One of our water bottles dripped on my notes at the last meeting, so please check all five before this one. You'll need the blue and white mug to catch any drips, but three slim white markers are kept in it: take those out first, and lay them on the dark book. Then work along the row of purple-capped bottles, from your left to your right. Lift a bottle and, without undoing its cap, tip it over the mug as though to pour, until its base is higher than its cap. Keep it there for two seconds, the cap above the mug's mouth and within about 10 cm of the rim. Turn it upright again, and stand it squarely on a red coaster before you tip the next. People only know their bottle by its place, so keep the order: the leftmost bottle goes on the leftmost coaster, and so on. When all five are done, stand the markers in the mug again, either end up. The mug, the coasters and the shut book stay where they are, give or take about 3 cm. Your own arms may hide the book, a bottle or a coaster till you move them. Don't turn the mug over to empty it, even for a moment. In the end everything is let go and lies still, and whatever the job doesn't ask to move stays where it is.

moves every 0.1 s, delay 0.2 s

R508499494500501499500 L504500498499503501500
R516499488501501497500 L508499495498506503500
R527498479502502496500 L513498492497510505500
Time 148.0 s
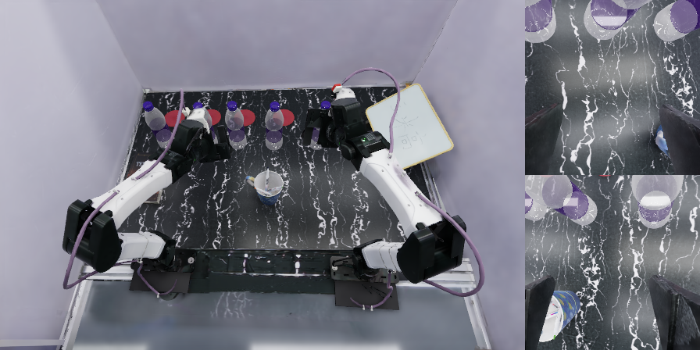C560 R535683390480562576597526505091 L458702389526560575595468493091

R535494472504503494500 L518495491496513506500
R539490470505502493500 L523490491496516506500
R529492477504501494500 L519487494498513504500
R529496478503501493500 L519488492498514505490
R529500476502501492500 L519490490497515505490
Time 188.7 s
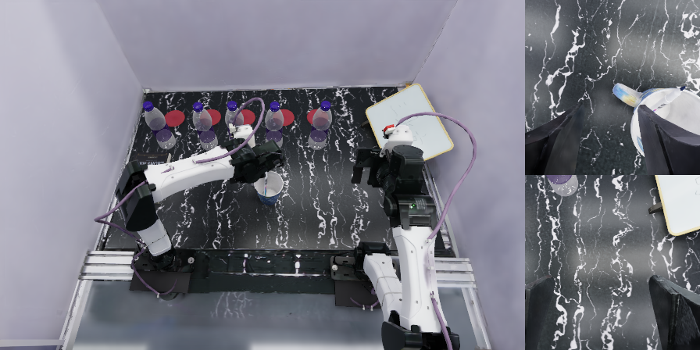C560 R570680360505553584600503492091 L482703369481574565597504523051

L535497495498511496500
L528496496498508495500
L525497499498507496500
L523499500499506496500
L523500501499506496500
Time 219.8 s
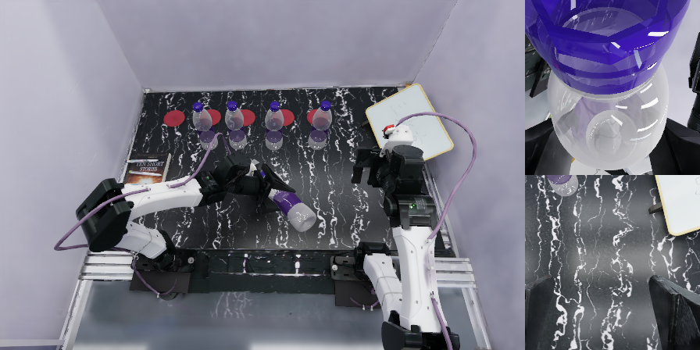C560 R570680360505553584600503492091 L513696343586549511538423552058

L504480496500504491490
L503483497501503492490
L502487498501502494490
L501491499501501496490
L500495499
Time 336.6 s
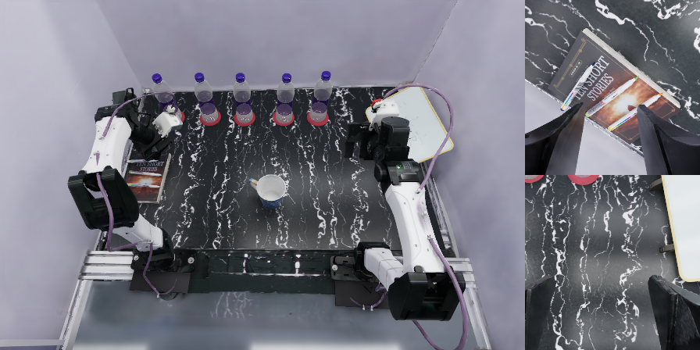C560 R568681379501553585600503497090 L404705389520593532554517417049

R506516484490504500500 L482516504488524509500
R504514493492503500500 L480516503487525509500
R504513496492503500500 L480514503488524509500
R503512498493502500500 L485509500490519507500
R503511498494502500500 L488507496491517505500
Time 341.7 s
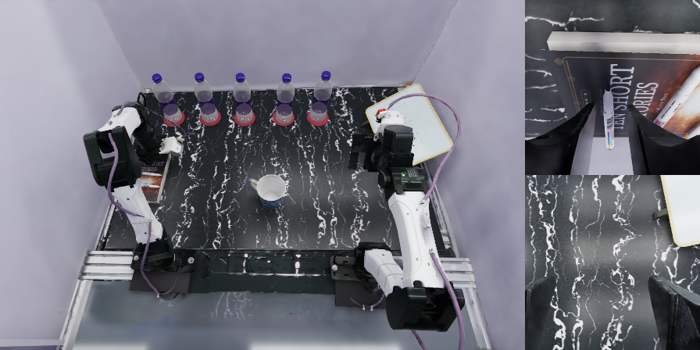C560 R570685372505561579600503491090 L388733397509600499501499400030

hold
hold
hold
L500500499500500500470
L500500499500500500470
L500500499500500500481
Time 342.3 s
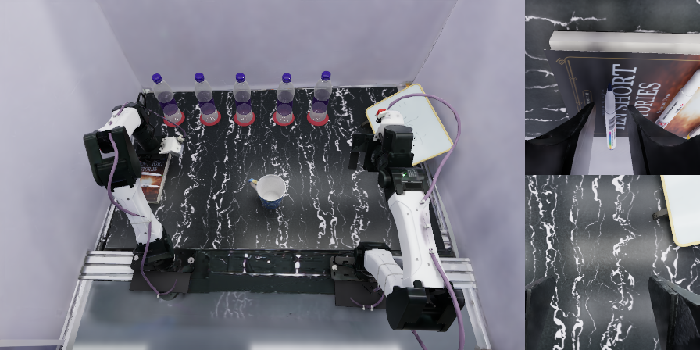C560 R570685372505561579600503491090 L388733397509600499500499400019

L500499500500500500492
L500499500500500500492
L500499500500500500492
L500484500
L500470500
L516457499504496496492
L531447498509492492492
L545451494510491489492
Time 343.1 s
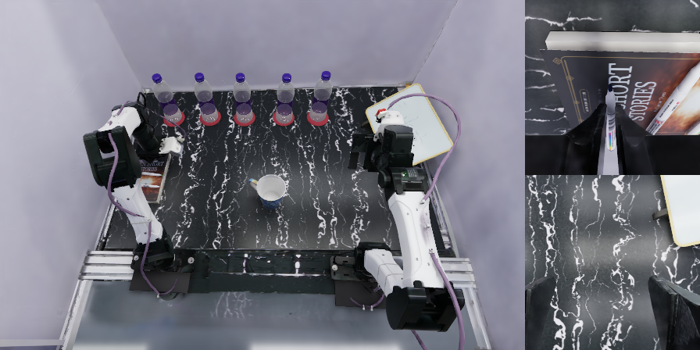C560 R570685372505561579600503491090 L388730397509600498500498400009

L555459492510491486492
L559473489507493485492
L547487490503493486492
L545488492503494486492
L546485494505493486492
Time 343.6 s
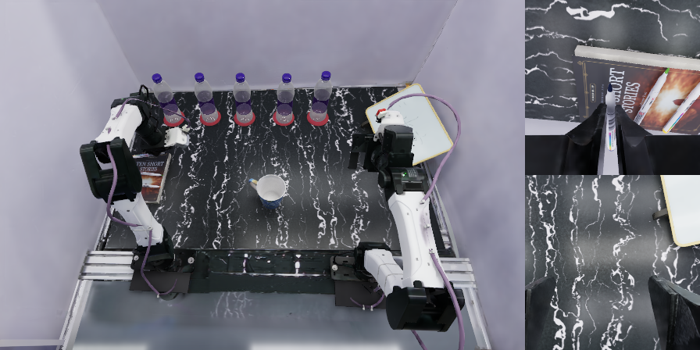C560 R570685372505561579600503491090 L403718393518598509507507401009

L553481494507494485492
L546480497508495487492
L546479499509495485492
L546481499508494484492
L552482496508495483492
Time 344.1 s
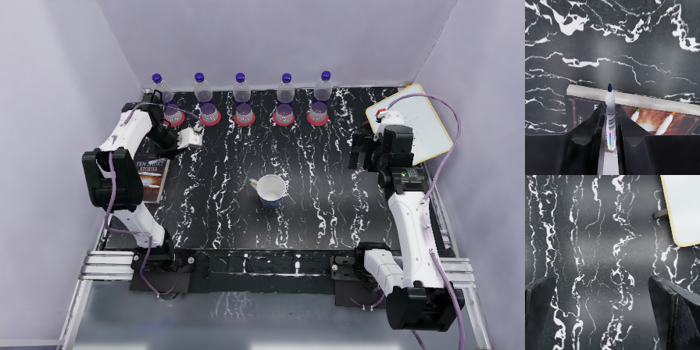C560 R570685372505561579600503491090 L417715390529595513513510401009

L545482499507496485492
L546479499508496484492
L547478499508495482492
L553478496508496481492
L546478498507497483492
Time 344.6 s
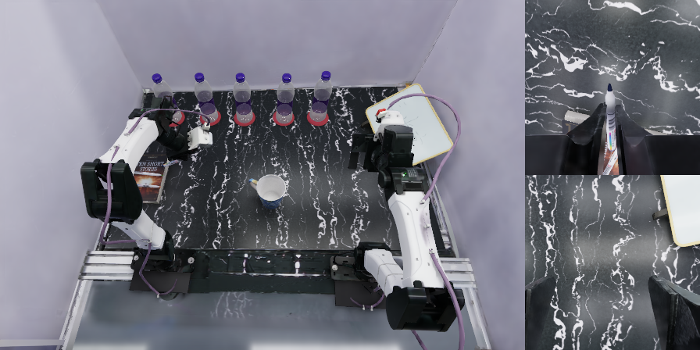C560 R570685372505561579600503491090 L431713386540590519518513402009

L546475500507496482492
L547474499507496481492
L553473495507496479492
L545474497506498482492
L545470498507497481492
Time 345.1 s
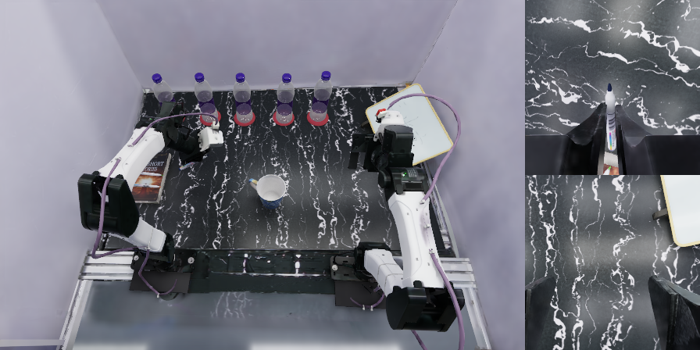C560 R570685372505561579600503491090 L445709383551582525523515404008

L545468499506497480492
L551467495506498478492
L542469497506499481492
L548462495507498478492
L556455492507497475492
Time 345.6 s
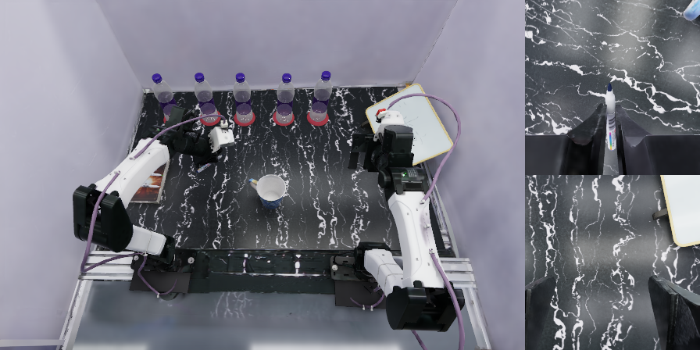C560 R570685372505561579600503491090 L459703379563572530528515405009

L568446486507498471492
L553452492506498476492
L552449494505496475492
L547455495504495478492
L550456491503496478492
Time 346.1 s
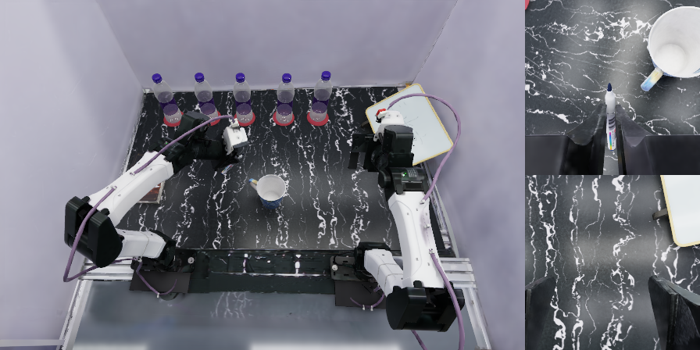C560 R570685372505561579600503491090 L477693374576556533532512406008

L549455488503497478492
L535459495503495481492
L532465495503495483492
L531470494502495484492
L531473491502497485492
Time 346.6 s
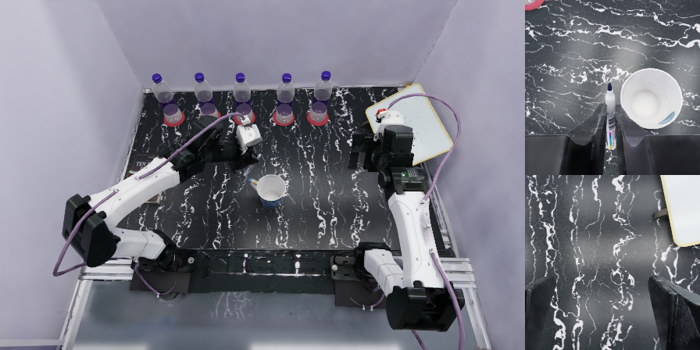C560 R570685372505561579600503491090 L491686369583544534535506406008

L529475492502497485492
L524476496502497486492
L519478499502497488492
L516481500502498490492
L515484500502498491492
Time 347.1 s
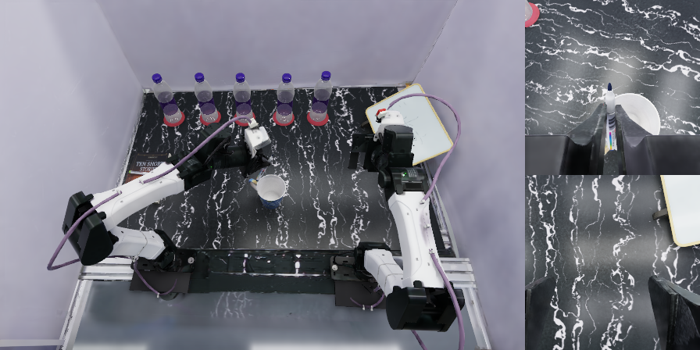C560 R570685372505561579600503491090 L499684364586537535537501407008

L516487498502499491492
L516488497501499491492
L516488497501499491492
L516486497502499491492
L514485498502499492492
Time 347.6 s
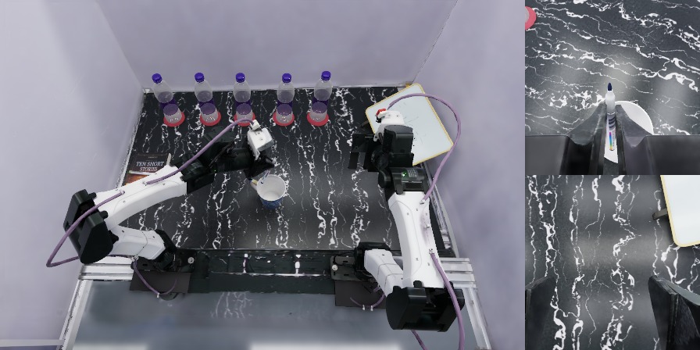C560 R570685372505561579600503491090 L502684363587535535538499408008

L512484500502499492492
L510483502503499492492
L509483502503500493492
L508483501503500493492
L508484501503500493492
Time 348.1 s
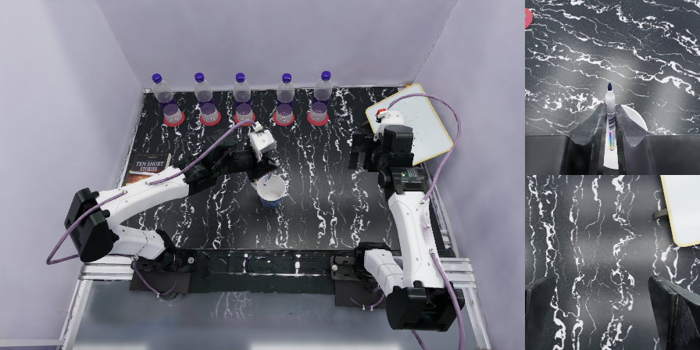C560 R570685372505561579600503491090 L503685363587534536539498408008

L508485501503500494492
L506487501502500495492
L504491501501500497492
L501495501
L501497501
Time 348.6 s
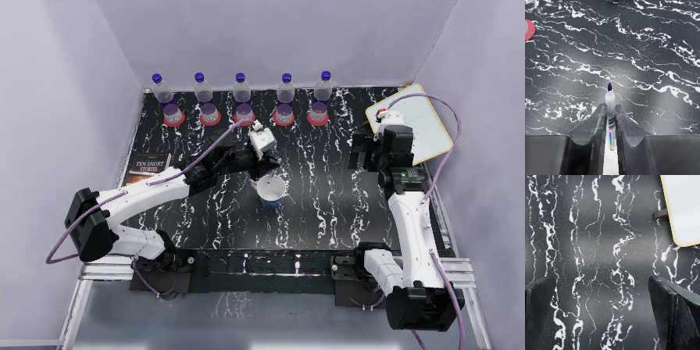C560 R570685372505561579600503491090 L505682363588529536539498408008

L500497501
L500498501
L500498500
L500497500
L500498500
L500498500
L500498500
L500498500
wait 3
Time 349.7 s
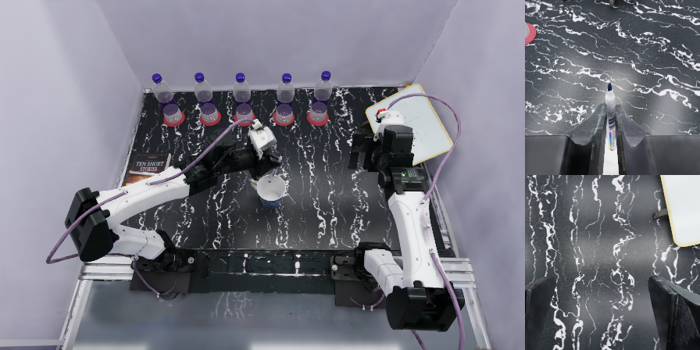C560 R570685372505561579600503491090 L506681363589528537539498408008

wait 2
L499509500
L498517499
L497532499
L496546499
L496541499
L498535500
L499528501503500497492
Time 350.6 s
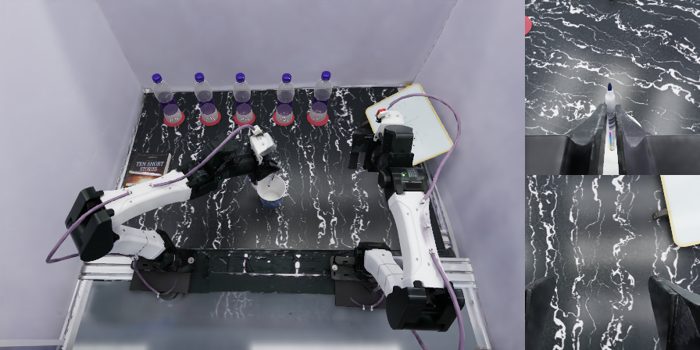C560 R570685372505561579600503491090 L505691362588532536539497408008

L498529501503500497492
L497533501
L498522501
L498517500503501497492
L498515500503501497492
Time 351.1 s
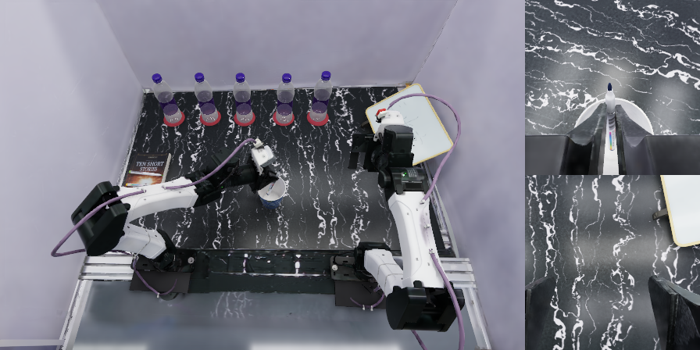C560 R570685372505561579600503491090 L505702362588531536539497408008

L497514500
L497517499
L496515499
L496514498
L495515498
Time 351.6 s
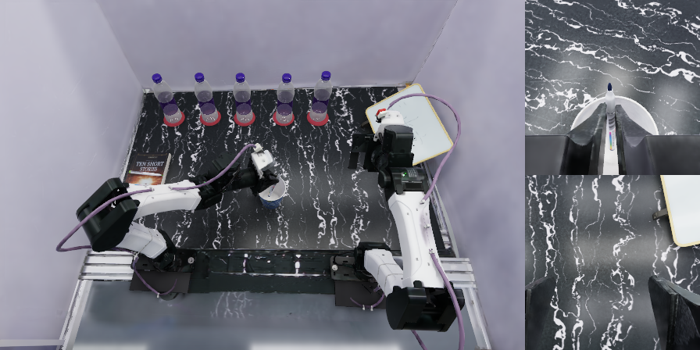C560 R570685372505561579600503491090 L505705362589529536539497408008

L495515498
L495514498
L495515498
L495514498
L495512498
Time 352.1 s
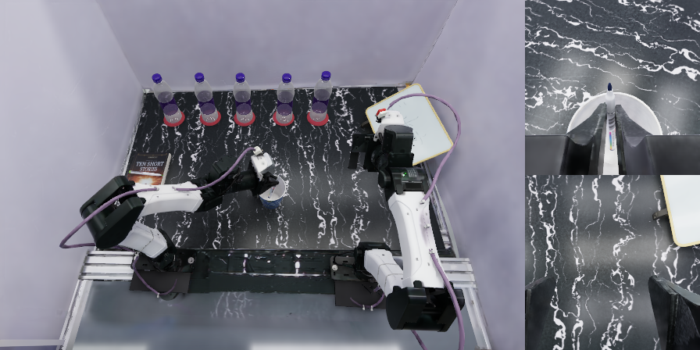C560 R570685372505561579600503491090 L505708362589529537539497408008

L495510497
L495508497500501500516
L495508497500501500516
L495508497500501501514
L495508497
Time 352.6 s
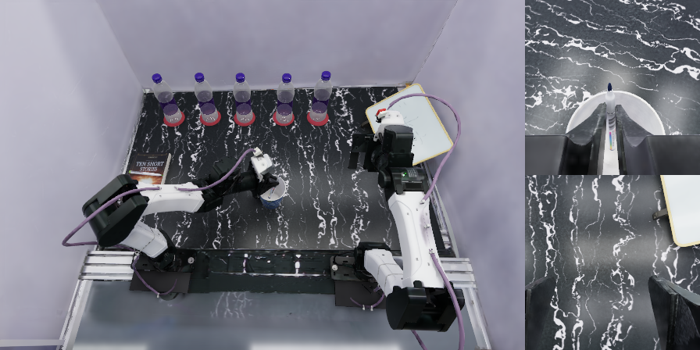C560 R570685372505561579600503491090 L505709362589528537539498408022

L495508497
L497505498
hold
hold
hold
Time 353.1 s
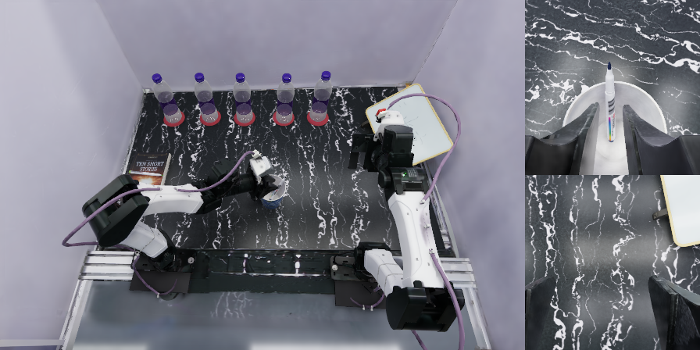C560 R570685372505561579600503491090 L504711361589529536538497408023

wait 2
L495489499
L491478497
L487469495501500502500
L485463494501501505500
L483475497502502511500
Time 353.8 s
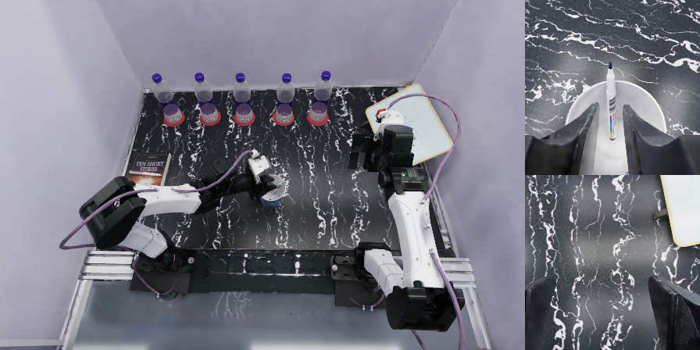C560 R570685372505561579600503491090 L502707361589528537538498408023

L479489500501503517500
L468510502500504523500
L460523502499504527500
L466520500499504522500
L465519499499505521500
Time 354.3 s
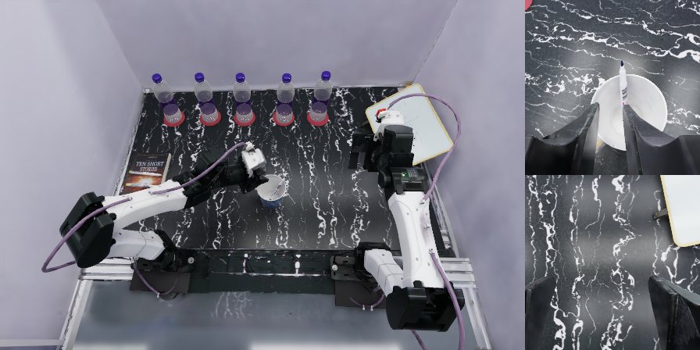C560 R570685372505561579600503491090 L493702363584540537537508407023

L464516499499506519500
L460516501499505519500
L457515502499505519507
L458515499498506520507
L457514499498506520506
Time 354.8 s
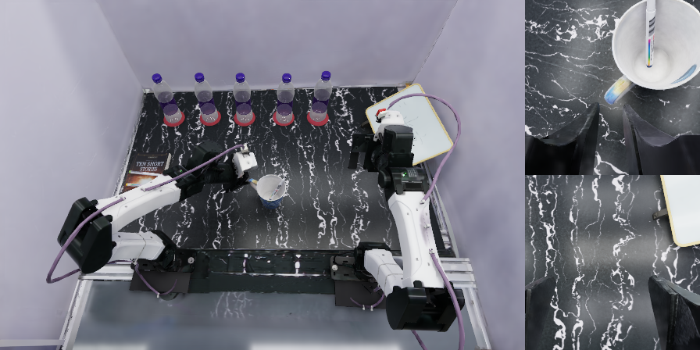C560 R570685372505561579600503491090 L478711365573559535532515407025

L469509497498506515500
L468509496496506515500
L465510496495506516500
L459511497495506518500
L453511497494505519507
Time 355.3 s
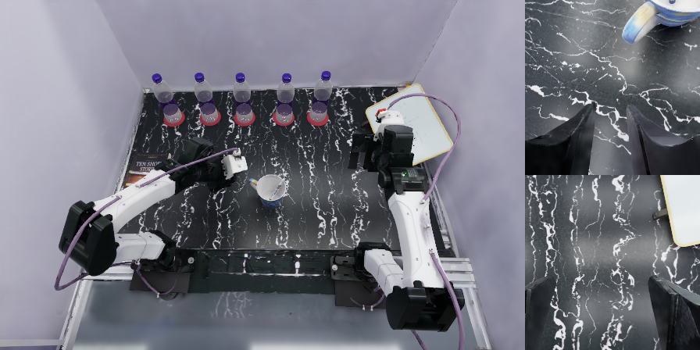C560 R570685372505561579600503491090 L464716367561572532525521405030

L452511494493506521507
L452509494493506521505
L450507493493506522500
L448505492492506522500
L448503492491505522500
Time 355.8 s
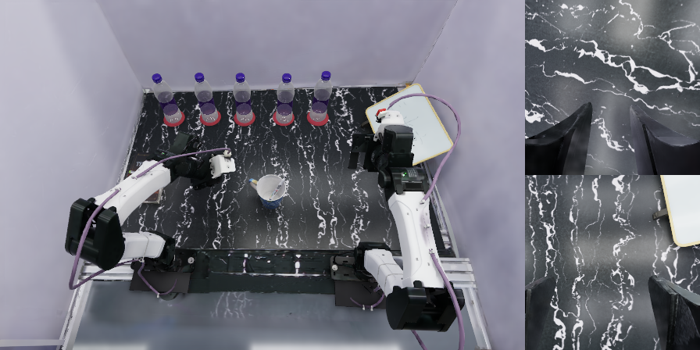C560 R570685372505561579600503491090 L447720369546585527518521404036

L447501492491506522507
L447499490490506522507
L446498489490506522505
L446496489489506522500
L445495489488507522500
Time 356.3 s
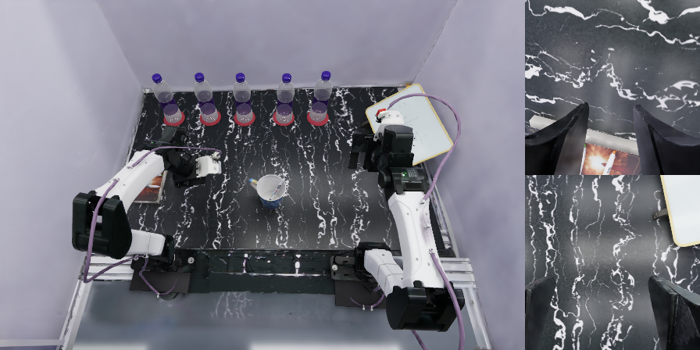C560 R570685372505561579600503491090 L428721371526594521511519402043

L445494488488507521500
L459494488489506517500
L461493487489506515500
L463493488489506514500
L462493489489506514500
